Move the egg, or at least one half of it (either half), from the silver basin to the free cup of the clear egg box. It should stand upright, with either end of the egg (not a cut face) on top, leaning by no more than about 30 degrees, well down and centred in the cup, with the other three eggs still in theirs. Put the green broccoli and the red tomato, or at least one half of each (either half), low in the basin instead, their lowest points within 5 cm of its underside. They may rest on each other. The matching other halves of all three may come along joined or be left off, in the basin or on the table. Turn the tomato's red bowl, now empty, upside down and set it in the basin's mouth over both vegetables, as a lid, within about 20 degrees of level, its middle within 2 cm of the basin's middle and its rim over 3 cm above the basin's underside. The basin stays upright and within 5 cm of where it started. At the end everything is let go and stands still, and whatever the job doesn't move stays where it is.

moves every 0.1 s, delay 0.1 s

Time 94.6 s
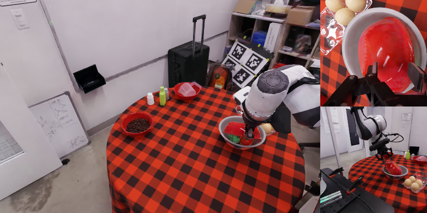C538 R582646392515590541471544415046e606494318

R493516494
R494512497
R495512498
R496514498
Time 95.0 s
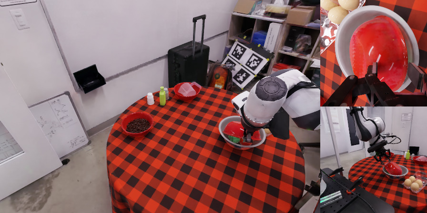C538 R580648389515590542471544415046e604496318

R497515497
R497517496
R497517497
R498515499
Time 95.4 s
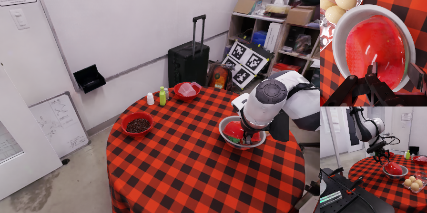C538 R580649388515590542471544415046e603496318

R498512501
R499511502
R499510502
R500510502
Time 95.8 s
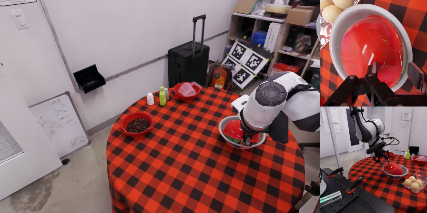C538 R579650388515590542471544415046e601497318

R500510501
R500509500
R501507500
R501504500
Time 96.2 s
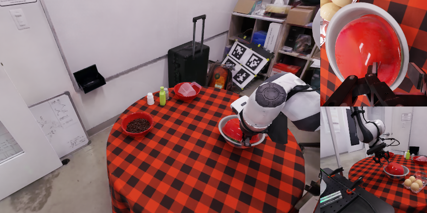C538 R579652388514590542471544415046e600498318

hold
R501498500
R501498500
R501497500
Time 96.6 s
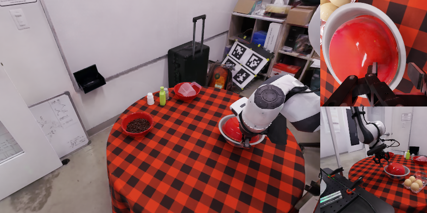C538 R579653388514590541472544415046e599499319

R501497500
R501497500
R501497500
R500497499
R500498499
R500498499
R503478510
R507458521
R510440531
R513427533
R511444520
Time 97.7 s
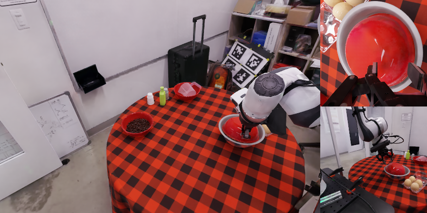C538 R580645396514590542470544415046e604496319

R508466507
R505488497
R503502494
R501506496
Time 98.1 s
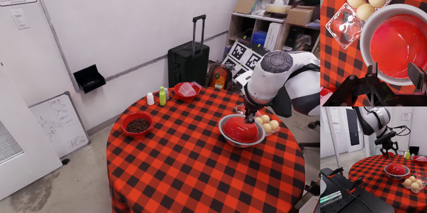C538 R583635402513589543470545416046e613490316

R500505498
R500504499
R499502499
R498501499
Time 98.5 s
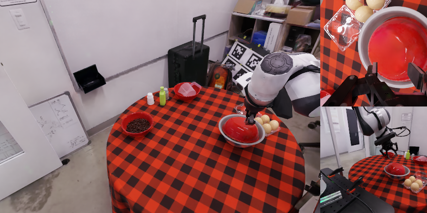C538 R583636401514590542470544415046e612491317

R497500500
R497500500
R498500500
hold
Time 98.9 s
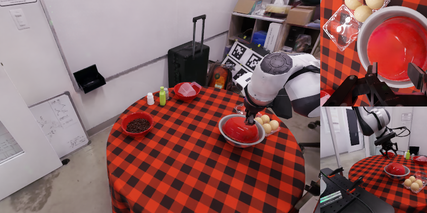C538 R583636401513590542471544415046e612491317

hold
hold
hold
hold
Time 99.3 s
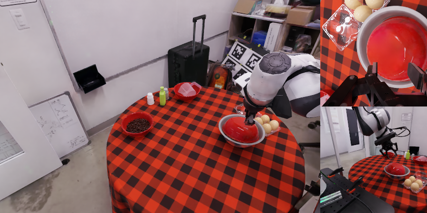C538 R583636401514590541471544415046e613491317

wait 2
R499506497
R498513494
R497518492
R496521491
R494522492
